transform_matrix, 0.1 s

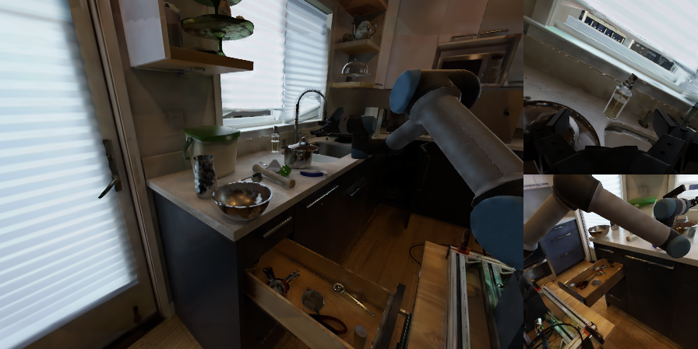R 809 -462 222, 98 -10 -15, -2 -88 48, 85. Camera 255 604 367, 62 -70 -34, -75 -66 1
matrix: 0.181 -0.021 0.983 0.809 0.464 -0.880 -0.104 -0.462 0.867 0.475 -0.150 0.222; gripper: 0.085

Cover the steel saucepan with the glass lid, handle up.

matrix: 0.345 -0.028 0.938 0.813 0.219 -0.970 -0.110 -0.446 0.913 0.243 -0.328 0.210
